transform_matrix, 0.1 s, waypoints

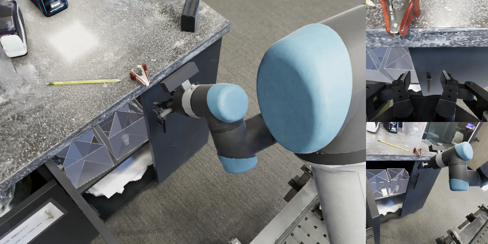R 678 6 -61, 69 2 -72, 1 -100 -1, 50. Camera 263 325 714, 37 -34 -86, -67 -74 0
matrix: 0.719 0.007 0.695 0.678 -0.005 -1.000 0.015 0.006 0.695 -0.014 -0.719 -0.061; gripper: 0.050

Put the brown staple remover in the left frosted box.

matrix: 0.720 0.026 0.693 0.656 -0.001 -0.999 0.038 0.027 0.694 -0.028 -0.720 0.028
